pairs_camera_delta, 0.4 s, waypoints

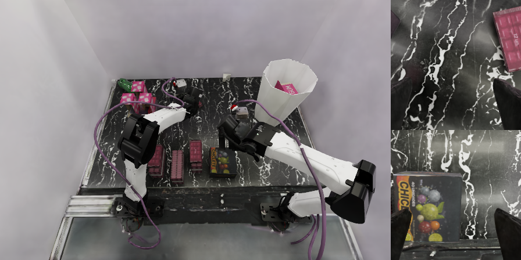R 163 51 743, 6 -12 99, 100 -4 -6, 92. L -74 -123 945, -34 -37 87, 92 -33 22, 92. Camera 850, -2 -51 -86

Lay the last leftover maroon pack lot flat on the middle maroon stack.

R: position x=-3 y=-1 z=-5 rotation rx=-0.6 ry=-2.2 rz=+0.4 grip=+1 | L: position x=+29 y=-40 z=+27 rotation rx=+7.7 ry=-5.7 rz=-3.9 grip=+1
